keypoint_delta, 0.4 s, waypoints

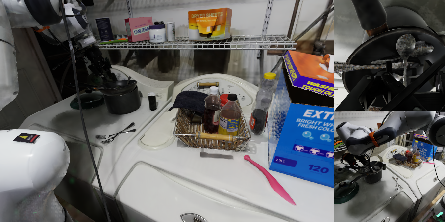R -331 285 855, 32 95 -7, 26 -1 96, 48. Camera 452, -4 51 86, 100 7 0

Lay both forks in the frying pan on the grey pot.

R499499502496499493498501502
